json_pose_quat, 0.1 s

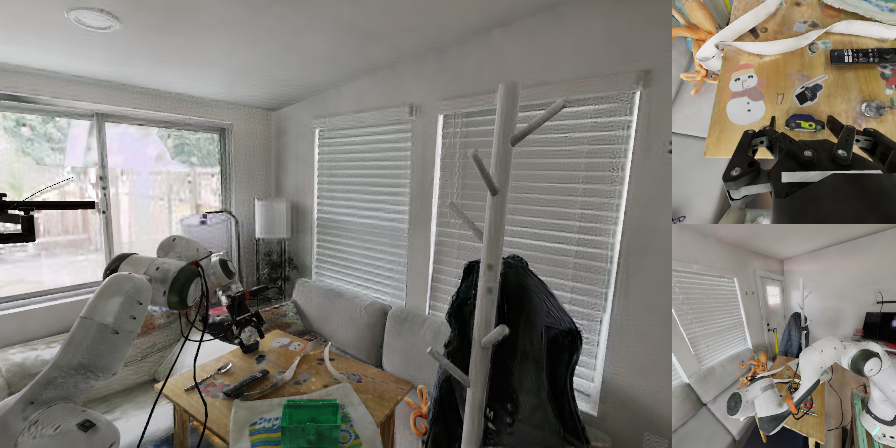R 588 300 27, 12 -56 -82, -99 -17 -2, 87. Camera -48 -728 622, 70 70 -13, 71 -71 3
{"arm": {"position": [0.588, 0.300, 0.027], "rotation": [0.186, 0.727, -0.617, 0.239], "gripper": 0.087}}

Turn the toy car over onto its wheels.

{"arm": {"position": [0.581, 0.301, 0.025], "rotation": [0.108, 0.745, -0.642, 0.149]}}
